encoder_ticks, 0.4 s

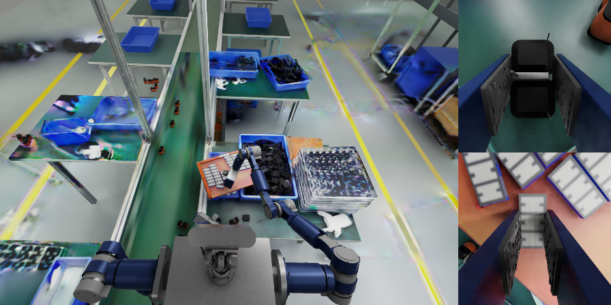R joints -36 113 87 -47 -3 96 -49, 522 -26 173, 6 17 -98, 94 -35 0, 16. L joints -70 -114 146 -106 36 80 -7, 347 37 31, 42 -27 -86, -55 -84 0, 30. Camera -118 -2 1261, 62 -2 -78, 1 -100 3
1636,3339,3040,1517,2009,3144,1485,16,1255,753,3704,842,2461,2964,1963,30

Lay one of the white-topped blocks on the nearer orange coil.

1636,3339,3039,1499,2010,3165,1484,0,1255,753,3704,842,2461,2963,1963,51
